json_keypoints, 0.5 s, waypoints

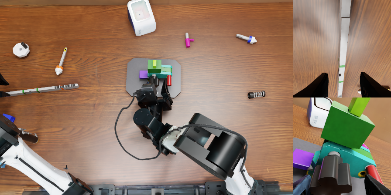R 367 0 67, 97 -14 -18, -5 -91 42, 61. L 359 533 75, 18 -23 -96, 98 15 15, 37. Camera 49 44 896, 31 -1 -95, -2 -100 0
{"right": {"points": [250.4, 17.0, 89.0, 369.3, 37.1, 50.1, 365.1, -36.7, 83.9]}, "left": {"points": [337.5, 560.8, 189.5, 387.3, 537.7, 79.1, 331.6, 528.9, 70.6]}}

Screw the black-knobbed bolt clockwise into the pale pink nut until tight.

{"right": {"points": [251.8, 32.0, 90.1, 369.5, 35.2, 43.3, 367.6, -17.0, 106.3]}, "left": {"points": [337.5, 560.7, 189.8, 386.7, 537.5, 79.3, 332.2, 528.9, 70.9]}}
